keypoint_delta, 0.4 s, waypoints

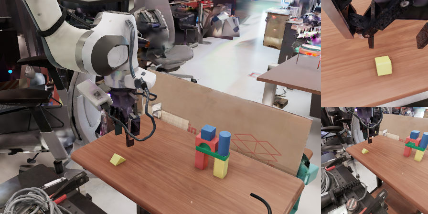R -104 465 704, -2 100 -2, 56 0 -83, 68. Camera 546, 0 46 89, 100 0 0

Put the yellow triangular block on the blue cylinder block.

R475509497497500489514499514
